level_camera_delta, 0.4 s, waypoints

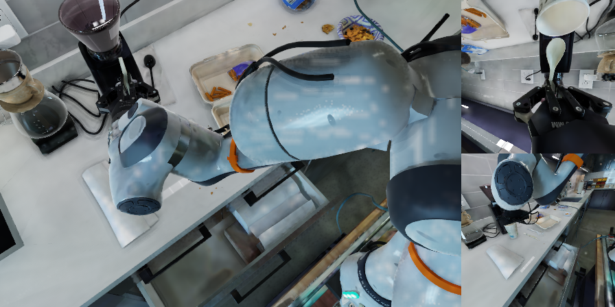R -232 598 485, -25 23 94, -97 -1 -26, 8. Camera 836, 0 89 45, 100 0 0

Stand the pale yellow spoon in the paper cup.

R493546501506500501492
